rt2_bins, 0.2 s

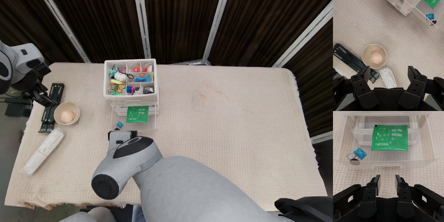R 333 130 121, 53 3 -85, 5 -100 0, 28. L 438 407 289, 0 0 -100, -74 -67 0, 68. Camera 176 -26 847, 37 3 -93, 4 -100 -1

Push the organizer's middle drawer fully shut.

0 139 128 127 128 128 128 172 127 128 128 128 128 128 51
